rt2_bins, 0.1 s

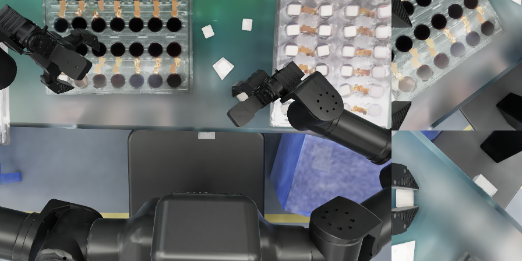R 268 -124 16, -17 20 -97, 77 64 0, 28. L 342 290 127, -15 -20 -97, -81 58 1, 108. Camera 276 7 1070, -10 0 -100, 1 -100 0

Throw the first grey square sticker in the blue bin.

0 128 128 130 128 130 121 221 128 128 128 128 128 128 1
